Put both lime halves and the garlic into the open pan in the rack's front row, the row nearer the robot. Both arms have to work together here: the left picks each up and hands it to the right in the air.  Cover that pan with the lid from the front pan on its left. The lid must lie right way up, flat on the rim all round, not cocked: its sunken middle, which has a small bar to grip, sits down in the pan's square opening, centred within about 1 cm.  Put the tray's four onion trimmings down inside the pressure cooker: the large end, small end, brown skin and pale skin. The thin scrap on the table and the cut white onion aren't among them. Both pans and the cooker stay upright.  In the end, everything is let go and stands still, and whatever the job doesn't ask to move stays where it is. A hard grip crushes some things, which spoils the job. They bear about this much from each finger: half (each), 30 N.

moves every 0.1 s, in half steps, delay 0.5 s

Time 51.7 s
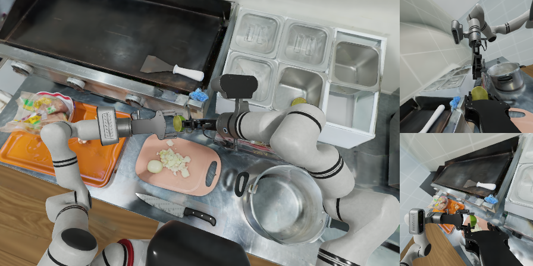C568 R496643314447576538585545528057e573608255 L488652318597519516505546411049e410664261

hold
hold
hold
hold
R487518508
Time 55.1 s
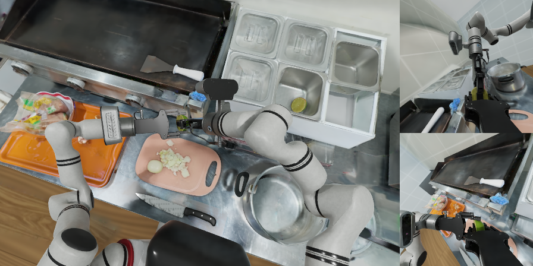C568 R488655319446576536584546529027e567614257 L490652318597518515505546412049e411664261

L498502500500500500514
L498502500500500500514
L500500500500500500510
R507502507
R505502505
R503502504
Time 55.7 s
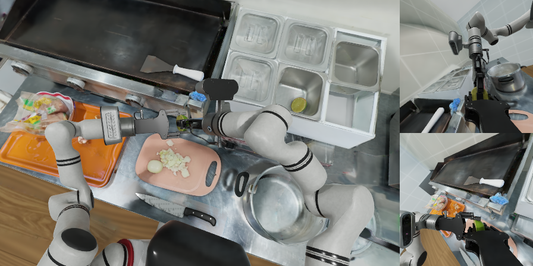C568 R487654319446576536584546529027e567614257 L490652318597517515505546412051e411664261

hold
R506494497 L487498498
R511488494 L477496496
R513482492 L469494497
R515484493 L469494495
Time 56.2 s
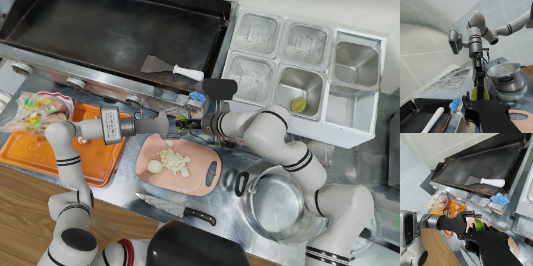C568 R487654319446576536584546529027e567614257 L490652318597518515505546412062e411664261

R513484494 L471496497
R517486495 L471498497498496502500
R520486497500502500500 L469500499494494503500
R524486498502504498500 L469500497494492503500
R522484498 L469500499494492503500
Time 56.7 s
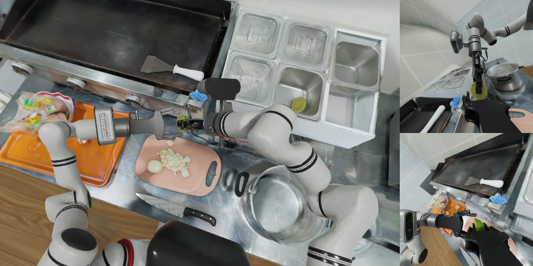C568 R489652318446576536584546529027e568613257 L486651317597517515505546411062e409664260

R522484500502504498500 L467500500494492503500
R524486500 L467500498494492503500
R520488499500504498500 L475500496496494503500
R523492502 L476504500494494503500
R525492504502504498500 L474506502492492503500
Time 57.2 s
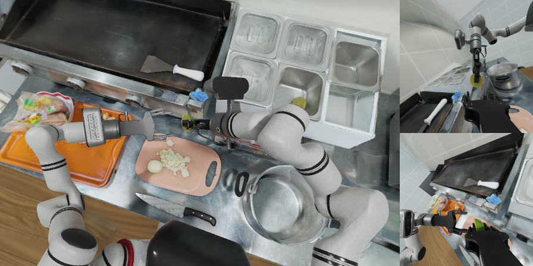C568 R493648317447576537585545528027e571611256 L478651317596519518508543410062e405662258

R532494507502506498500 L472506501492490503500
R532494507 L472508501492490503500
R532494509502504498500 L472508503492490503500
R528494507500506498500 L476506502493490505500
R528496507500506498500 L476508504493490505500
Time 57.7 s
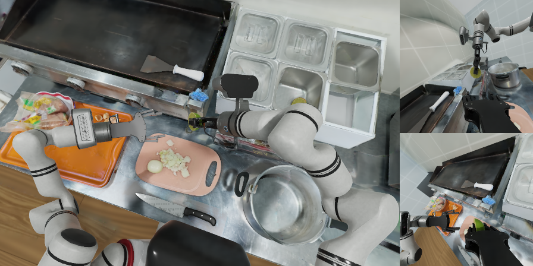C568 R498645317450577539586544526027e573609255 L472652317595523523513538408062e402662255

R530496509 L474510504493490505500
R532496511502504498500 L472512505492490503500
R532496509502506498500 L472512505492490503500
R530496509502506498500 L472512505491488506500
R530498509 L474510504493490505500
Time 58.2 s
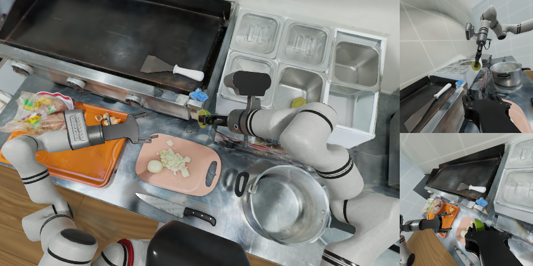C568 R505644318453578542588542523027e576608253 L466654317592527529520532407062e399661251

R530498509500504498500 L476510504495490505500
R530498509500506500500 L474512504492490503500
R530496509 L474512504492490503500
R532496509502504498500 L472514505491490506500
R532496509 L474514504493490505500
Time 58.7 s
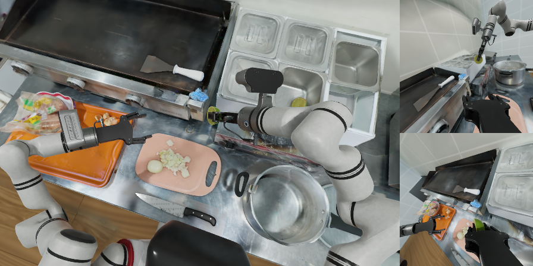C568 R512643320455578544590540520027e579607252 L460657318588533535527525407062e396660247

R528496509500504498500 L476512504493490505500
R530496507500506500500 L476512504492490503500
R530494507 L472512505493490505500
R532496507502504500500 L472512505493488505500
R532496507 L472512505493488505500
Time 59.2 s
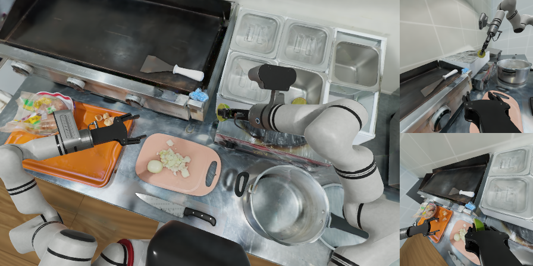C568 R519643322458578546591539517027e581607250 L454660319584538540535520408062e394659245

R530494507500504498500 L472514505492490503500
R528494507 L474512504492492503500
R527494505502502500500 L474512504492490503500
R529494505502504500500 L474514502493490505500
R532494507 L472514503493490505500
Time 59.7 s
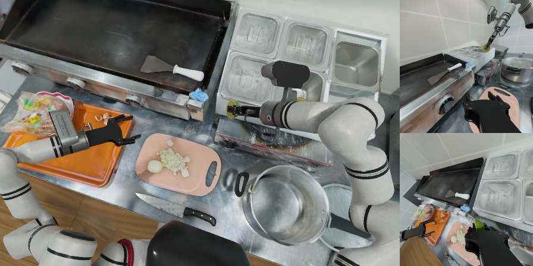C568 R526642324460578548591538515027e584606249 L448663319578544544542514411062e392658242

R530492507500504500500 L470512505493490505500
R531494505 L470514505493488505500
R527494505502502500500 L472512505493490505500
R529494505502504500500 L474512502493490505500
R529494505 L472514503492490503500
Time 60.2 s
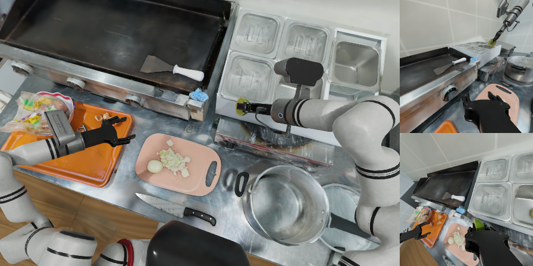C568 R533640326462578549592537513027e586605247 L442666320573549547549509414062e391656240

R532492507500504498500 L470514503492490503500
R532494507 L470514503493488505500
R530492507502504500500 L470514503493490505500
R527494505 L472512503493490505500
R527496505502504500500 L472512501492490503500
